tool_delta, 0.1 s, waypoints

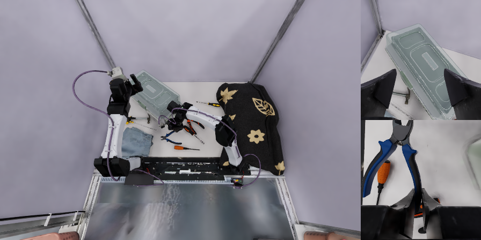R -45 881 417, -43 89 -17, -29 4 96, 12. L -289 609 578, -11 24 96, 95 -25 17, 86. Camera 982, -1 87 49, 100 2 0

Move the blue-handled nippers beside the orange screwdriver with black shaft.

R523481521511503489488 L500500500
